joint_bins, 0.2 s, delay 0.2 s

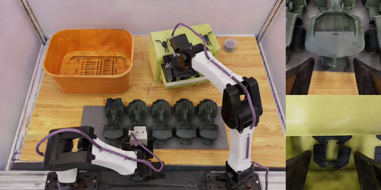R joints 26 116 99 -46 7 13, 426 -120 110, 45 8 -89, 19 -98 1, 72. L joints -88 100 45 -35 -66 -89, 148 58 41, 91 4 -42, 3 -100 -2, 66. Camera -183 21 969, 51 2 -86, 1 -100 -1

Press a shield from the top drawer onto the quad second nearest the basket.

128 128 128 128 128 128 218 128 128 128 128 128 128 202
